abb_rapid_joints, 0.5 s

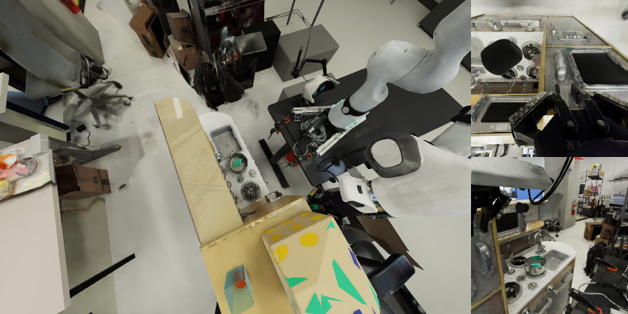R joints 33 8 1 -128 -29 155 53, 530 335 468, 42 4 -91, -8 100 1, 25. Camera 761 194 986, -9 -26 -96, -93 36 -1
MoveAbsJ [33.0,7.6,0.6,-128.1,-28.7,155.2,52.8], vmax, fine, tool0;
g_MoveTo 25.0;

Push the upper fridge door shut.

MoveAbsJ [32.7,2.5,2.1,-132.7,-26.9,154.2,50.4], vmax, fine, tool0;
g_MoveTo 77.8;
